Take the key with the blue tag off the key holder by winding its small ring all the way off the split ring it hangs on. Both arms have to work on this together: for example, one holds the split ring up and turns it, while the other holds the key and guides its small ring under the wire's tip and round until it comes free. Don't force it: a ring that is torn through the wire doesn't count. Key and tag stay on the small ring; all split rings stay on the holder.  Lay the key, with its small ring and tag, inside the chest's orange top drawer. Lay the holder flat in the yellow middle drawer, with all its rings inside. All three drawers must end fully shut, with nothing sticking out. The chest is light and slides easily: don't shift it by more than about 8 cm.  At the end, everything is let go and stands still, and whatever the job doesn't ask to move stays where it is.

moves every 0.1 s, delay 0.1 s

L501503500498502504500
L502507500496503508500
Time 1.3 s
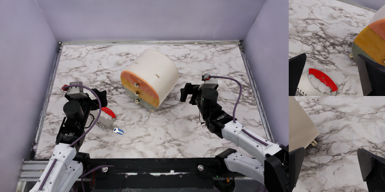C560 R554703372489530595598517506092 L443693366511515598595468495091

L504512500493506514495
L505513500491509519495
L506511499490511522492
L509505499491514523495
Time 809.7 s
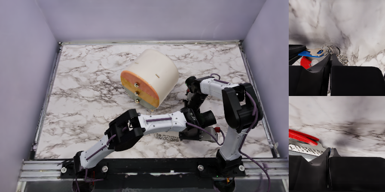C560 R549737340473593474596522482003 L549736328526596507484512402004

R498495507 L499492503
R498496507 L499492503
R498496508503500500498 L499493503
R498497507503500501498 L499493503
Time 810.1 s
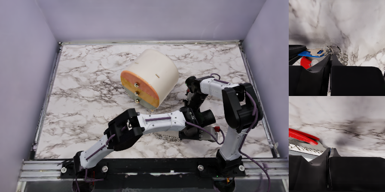C560 R549737340474593474596522482003 L549735328527596506484510402004

R499498506 L499495502
R499499504 L500496501
R500499503 L499498500
R500499503 L499500500
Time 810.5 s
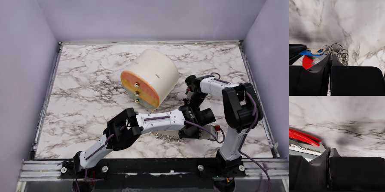C560 R549736341473593475596523482003 L549734328528596506484511402004

R499499503 L499502500
R500499503 L498504500
R500499502 L498504500
R500499502 L499504500
R500499502 L499504499
L499504499
L499504499
L499504499
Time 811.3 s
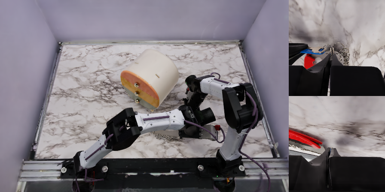C560 R549737342473593475596523483003 L549733329529595507484512402004

L499504499
L499504499
L499504499
L499504498
L499503498
L499503499
L499503499498500497500
R500500500 L499502499498501493500
R500501500 L499502498497502488500
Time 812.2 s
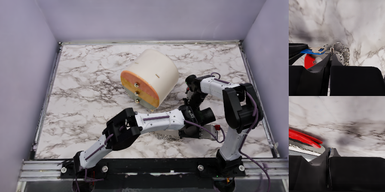C560 R549736342473593476596523483003 L549733329529595508484513402004

R500501500500500501498 L499497496496503483500
L501493493495504480500
R500501500500500502498 L502492493495505478500
L503492494495505478500
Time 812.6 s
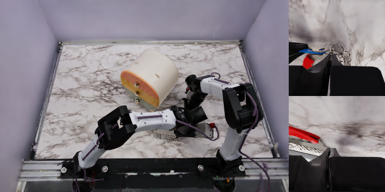C560 R548736342472593476595524483003 L547734330541591506486513402004

R501502500500500502498 L504491494495506477500
R502503500 L505491494496505481500
R502503500 L505491494497505483500
R502503499 L505492493498505489500
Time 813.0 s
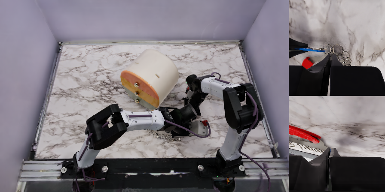C560 R548736343470593477595526482003 L547734330557582502487512401004

R501503498 L504492493498504492500
R501503498 L503492493499504494500
R501502498 L503492493499504495500
R501502498 L502492494499504495500
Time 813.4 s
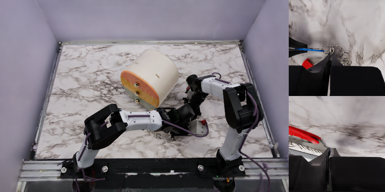C560 R548736343470593477595527483003 L547734330560580501487511402004

R500501499 L502492494499503496500
L502493496499502497500
L502495498
L502498499
